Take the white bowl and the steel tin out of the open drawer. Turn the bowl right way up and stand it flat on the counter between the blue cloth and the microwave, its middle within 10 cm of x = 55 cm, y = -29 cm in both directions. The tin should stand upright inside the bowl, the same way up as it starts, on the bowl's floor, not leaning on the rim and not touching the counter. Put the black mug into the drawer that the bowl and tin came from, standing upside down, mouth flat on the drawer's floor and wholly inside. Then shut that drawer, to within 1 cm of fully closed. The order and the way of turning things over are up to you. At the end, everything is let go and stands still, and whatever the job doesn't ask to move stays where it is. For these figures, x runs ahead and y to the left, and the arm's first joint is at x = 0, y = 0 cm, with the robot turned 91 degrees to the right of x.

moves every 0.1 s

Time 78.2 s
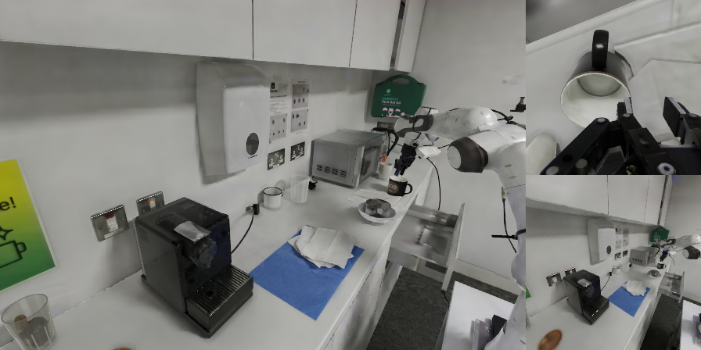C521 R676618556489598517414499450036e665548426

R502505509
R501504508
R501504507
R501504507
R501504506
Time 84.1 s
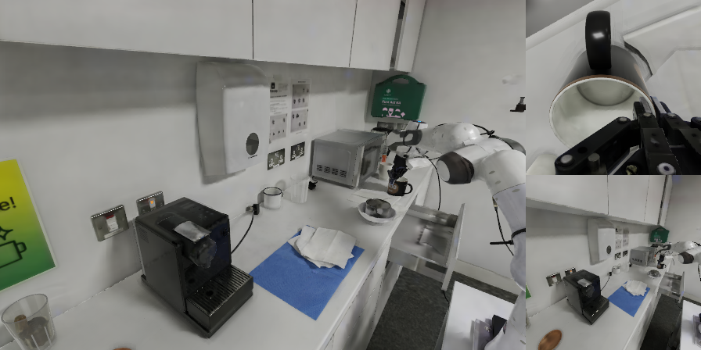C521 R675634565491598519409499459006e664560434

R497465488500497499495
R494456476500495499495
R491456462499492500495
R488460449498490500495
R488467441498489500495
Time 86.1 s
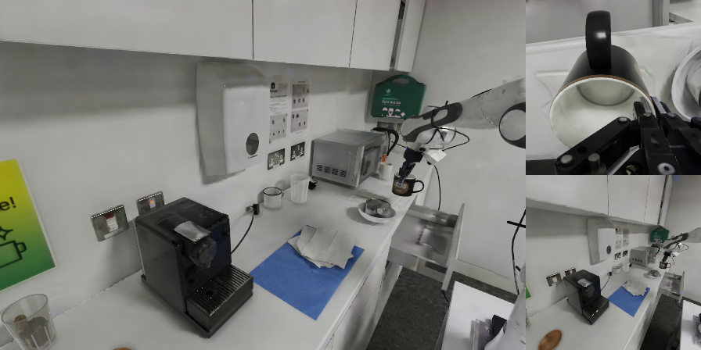C521 R659614518487598514427500431006e666523392

R487487450502489501495
R489487459502491501495
R489487458503491501495
R488487456503490501495
R487487451503489501495
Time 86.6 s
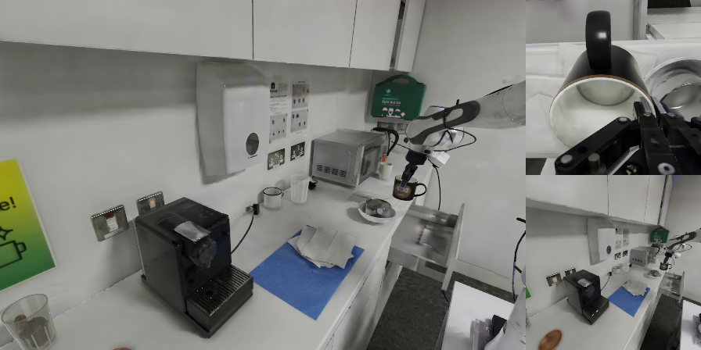C521 R653613504486598513434500425006e670519380

R490488460503491501495
R489487459503491501495
R489487457503491501495
R487487453503490501495
R490487462503492501495
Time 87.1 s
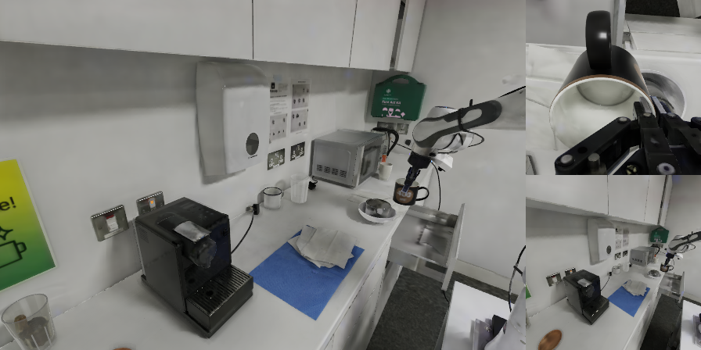C521 R648611490485598512442501419006e675517368

R488488461503492501495
R487489459503491501495
R484490454502490501495
R487490464502492501495
R485492463502492501495
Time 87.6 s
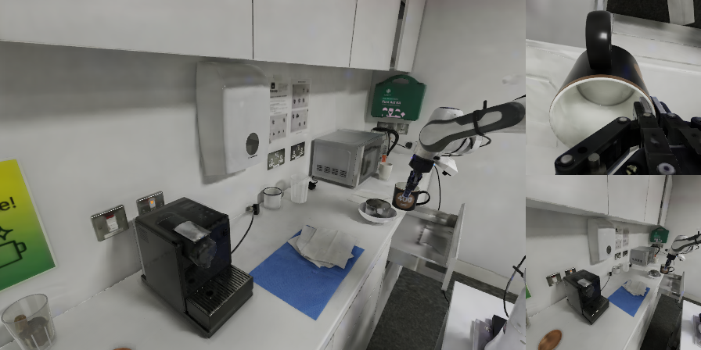C521 R642611477483598511449501414006e679518357

R482494462502491501495
R478497459502490500495
R483496467502492500495
R480498469502492501495
R478501471502492501495
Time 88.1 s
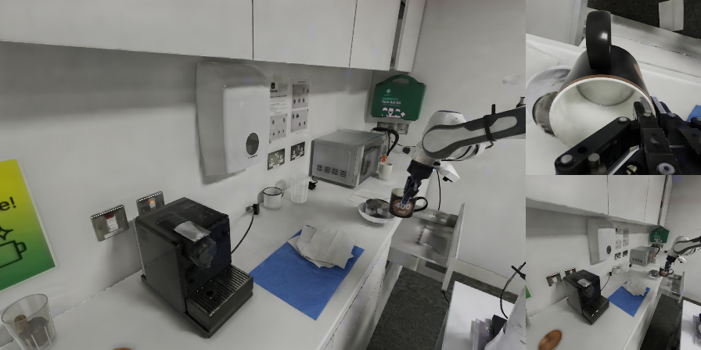C521 R634613465483598509459501409006e683519350

R472504469503491501495
R478501477503493501495
R475504477502494501495
R474506478502494502495
R471508478502493502495
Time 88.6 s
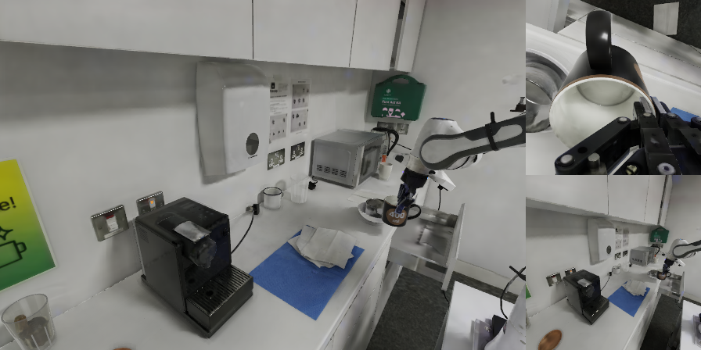C521 R624618456484598508468503405006e684519347

R475506481502495503495
R480508489501496503495
R485509496501498503495
R488510501501499503495
R488511504500499503495
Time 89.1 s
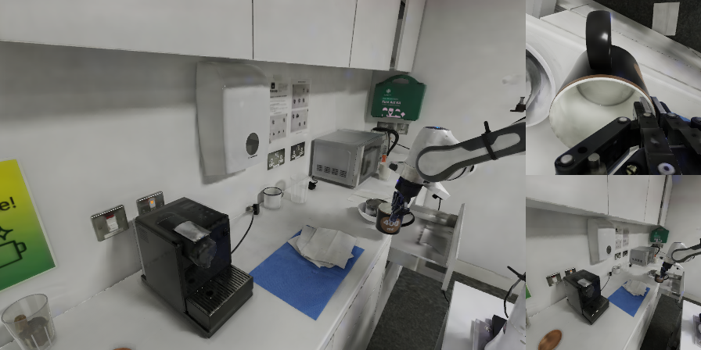C521 R618624453483598509473504404006e684519349

R489510505500499503495
R489507505500499503495
R490505505500498503495
R491504505500498503495
R492503504500498503495
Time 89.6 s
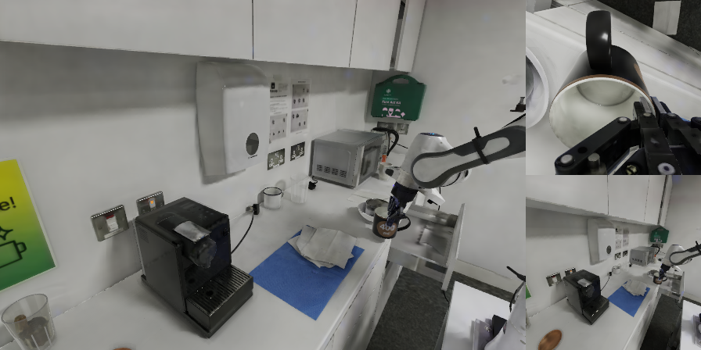C521 R616628453483598509473504404006e682518352

R492503504500498503495
R493500504500498503495
R494498504500498503495
R495496504500499503495
R496494503500499503495
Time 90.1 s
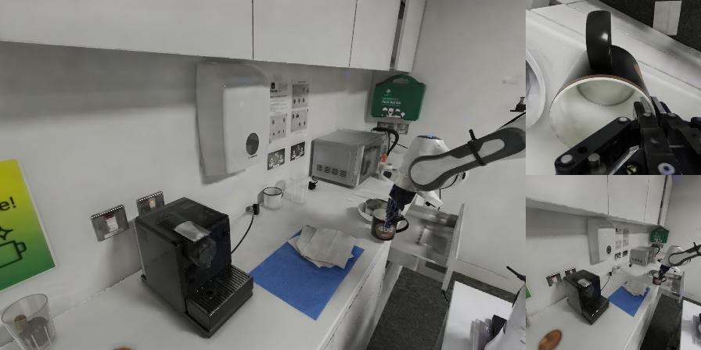C521 R615630453483598509474504404006e680518354

R496494503500499503495
R496494503500499503495
R497494503
R498494503
R499495503
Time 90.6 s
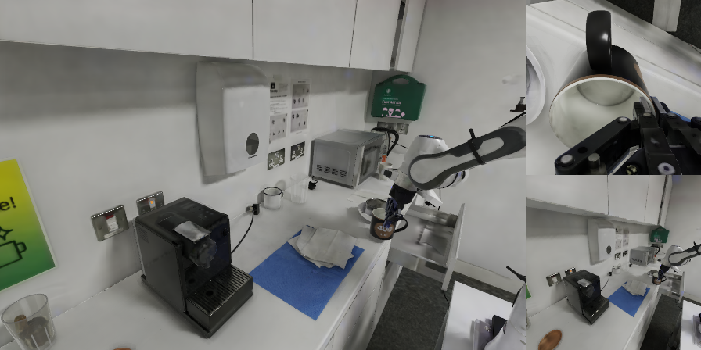C521 R615630454481598509474504403006e681518354

R499496502
R499497500
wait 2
R501500498
R501500498
R501500498
R501500498
R501500498
R501500498
hold
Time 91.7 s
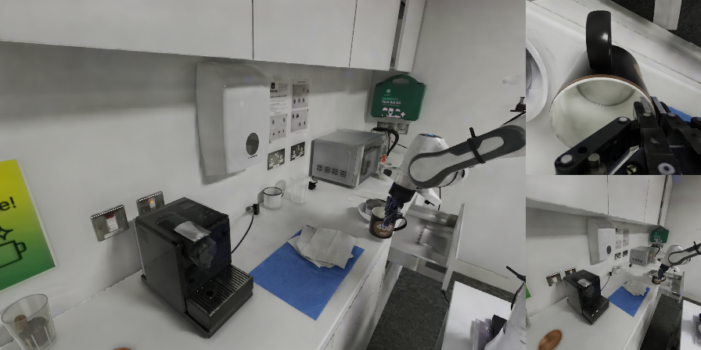C521 R614629454481598509475504403006e681518354

hold
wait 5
R501505501
R501509501
R501513501
R501515501
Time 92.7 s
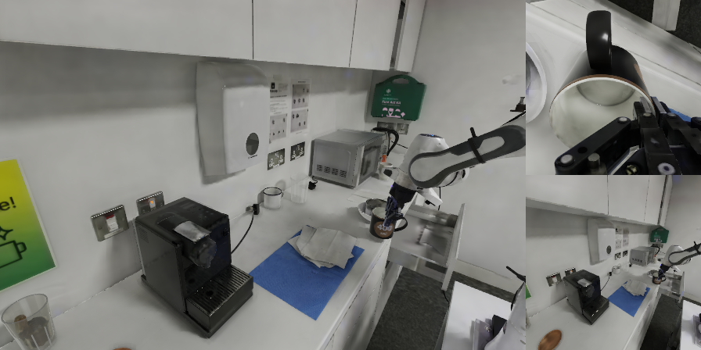C521 R615629454481598508475503403006e681518354

R500516501
R499517502
R499517504
R498517505
R498514505
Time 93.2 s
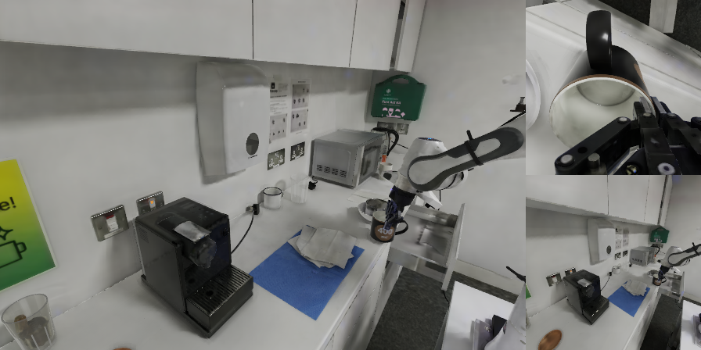C521 R615632453481598507474502403006e680518355

R498512505
R498509505502499501526
R498508504502499501526
R498508504502499501523
R498508503502499501514
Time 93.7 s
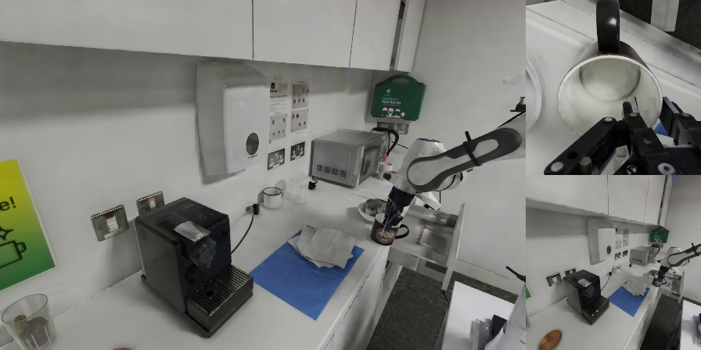C521 R615633454481598508474502404029e679518356

R499509502501499500505
R500509500
R501508499
R501505500
hold
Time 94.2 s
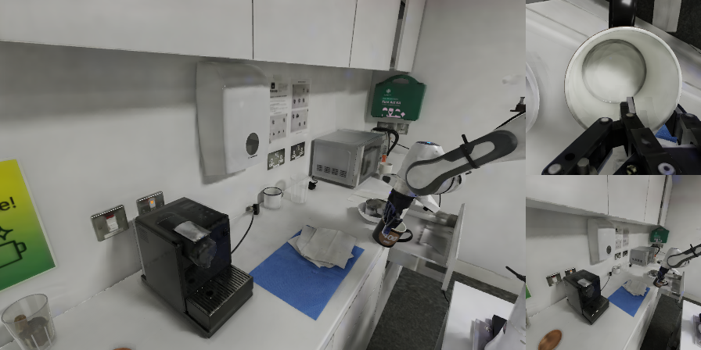C521 R615635454481598508475503403031e678517358

hold
hold
hold
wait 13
R500498500500500500469
R500498500500500500469
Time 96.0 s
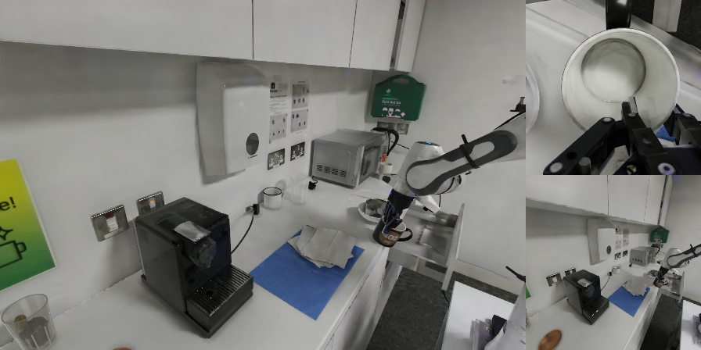C521 R615635455481598508475503403023e678517358

R500499500500500500473
R500500500500500500483
R500500499500500500491
R500501499500500500495
R500501499500500500495
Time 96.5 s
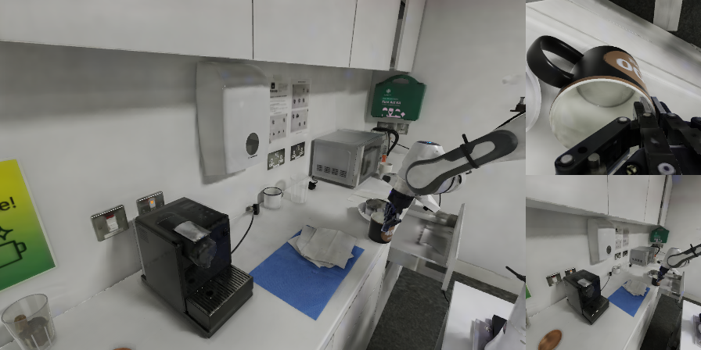C521 R615635455481598508475503403006e678517358

R500501499500500500495
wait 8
R498496501500504500495
R495492503500508500495
R493492505499515500495
R491492507499520500495
R491492510499524500495
R492493512499526500495
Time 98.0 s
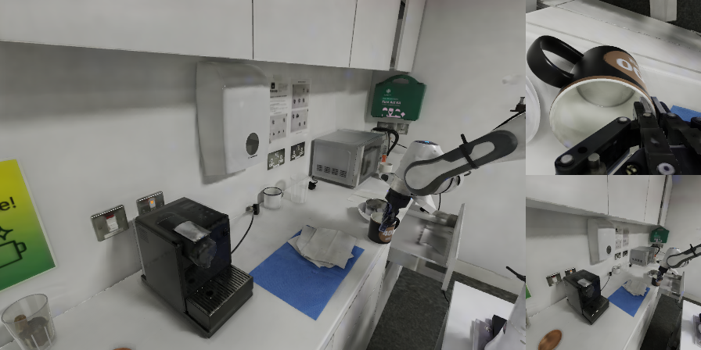C521 R612634454481598510457501410006e677517357

R493495514499527500495
R493497516499527500495
R493498517499527499495
R492499517499527499495
R492499517499526499495
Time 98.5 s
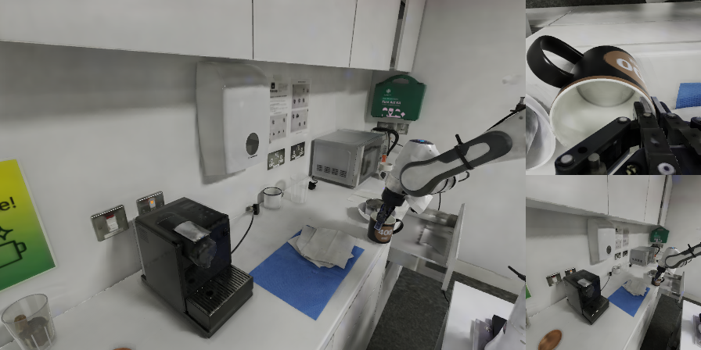C521 R608633456483598513431497428006e674517357

R493500517500525498495
R496500516500519498495
R499503514501513497495
R501506512501508498495
R502506512501505497495
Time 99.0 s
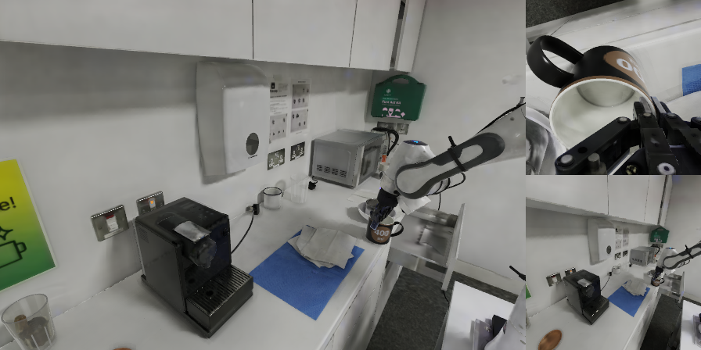C521 R606634457485598514419496441006e672517359

R503504511501504498495
R503502510501503497495
R503501509501502497526
R503501508501502497526
R503502508501502497523
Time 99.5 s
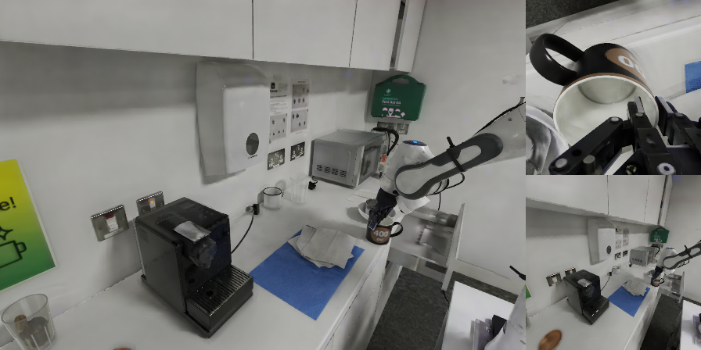C521 R606634459485598516418497443022e671517360

R503503506500502498514
R502505504499501498505
R501504502
R501502500
hold
